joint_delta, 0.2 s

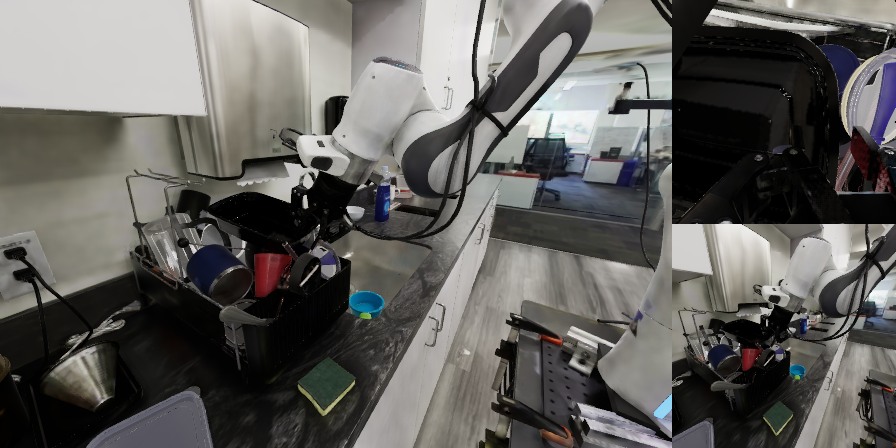R joints 11 5 5 -135 -32 169 -57, 592 187 225, 51 3 -86, -84 -19 -51, 40. Camera 247 570 441, 54 -77 -34, -82 -58 0

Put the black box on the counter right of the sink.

R500500500500500500500460
